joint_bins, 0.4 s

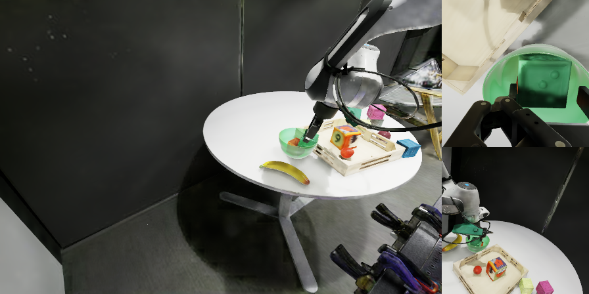R joints 1 27 -11 -128 39 170 -69, 591 -140 106, 32 -2 -95, -40 91 -15, 70. Camera 198 525 542, 69 -46 -56, -57 -82 -4

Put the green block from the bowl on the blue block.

124 135 133 132 131 131 125 205
